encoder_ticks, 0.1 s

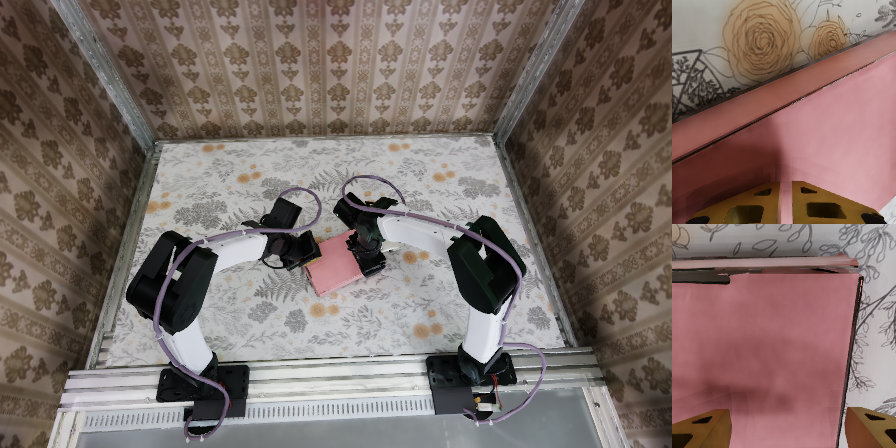R joints 41 107 73 -51 1 106, 275 -76 50, 8 4 -100, -91 -40 -9, 48. L joints -31 101 54 -15 23 -51, 296 48 41, 15 -55 -82, 19 -80 57, 0. Camera -146 25 935, 52 -3 -86, -5 -100 1
2511,3268,2881,1472,2064,3257,48,1692,3199,2660,1879,2308,1473,0

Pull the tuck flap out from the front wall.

2511,3271,2880,1472,2065,3260,48,1691,3213,2653,1859,2297,1477,0
